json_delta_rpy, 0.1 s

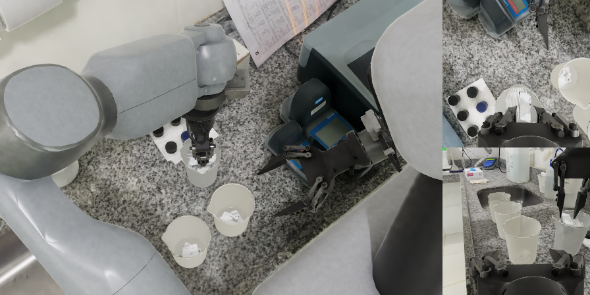R 269 -89 85, 31 84 -44, 94 -35 -1, 89. L 399 -34 103, 0 1 -100, -85 53 1, 29. Camera -8 238 1016, 38 -30 -87, -62 -79 0

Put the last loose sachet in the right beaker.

{"right": {"grip": 1.00}, "left": {"grip": 0.32}}
